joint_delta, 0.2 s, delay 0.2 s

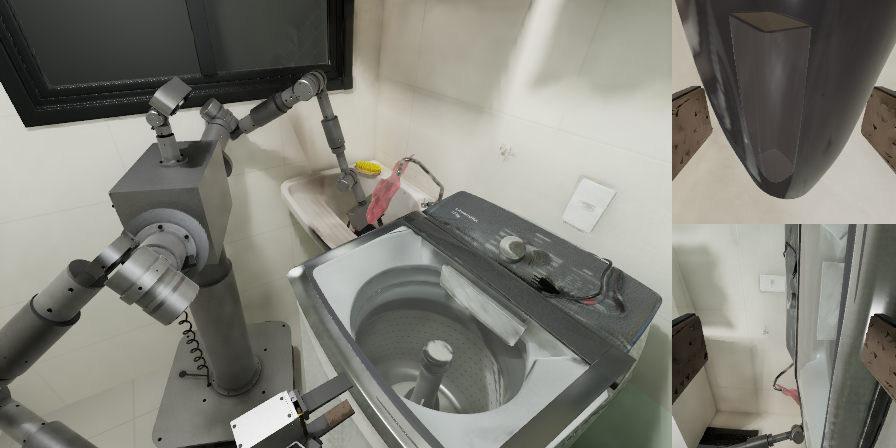R joints 41 -101 -53 -118 143 55 -10, 298 -523 115, 92 38 8, 7 3 -100, 78. L joints -39 91 -112 104 5 -5 -151, 567 293 -178, 36 -9 -93, 83 49 27, 78. Camera 248 -797 645, 11 82 -56, 99 -14 0

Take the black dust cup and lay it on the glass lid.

L498504506506550486447460
